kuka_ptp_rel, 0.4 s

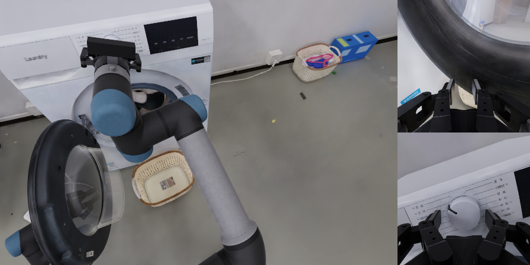R joints -167 -84 57 -139 -103 21, 614 -23 811, 97 1 -23, -6 -95 -31, 66. L joints -168 -82 137 -189 -157 43, 435 252 269, 46 -84 -28, -88 -48 0, 28. Camera 78 -111 1196, 49 -14 -86, -28 -96 0

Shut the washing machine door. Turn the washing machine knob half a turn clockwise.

R: PTP_REL {A1 -0.12, A2 0.60, A3 -0.47, A4 -0.16, A5 0.11, A6 -0.03}
R: GRIP(64.5)
L: PTP_REL {A1 -4.85, A2 -2.41, A3 2.55, A4 -6.55, A5 7.07, A6 -7.73}
